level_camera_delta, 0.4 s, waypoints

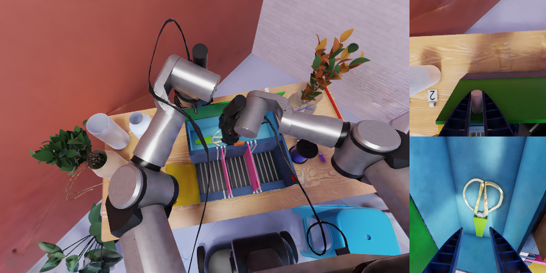R 27 752 310, -25 95 19, 15 23 -96, 43. L -68 621 372, -6 95 32, 99 0 16, 16. Camera 895, -5 93 37, 100 5 0

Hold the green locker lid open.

R500478500501500501501 L500500500500500500494
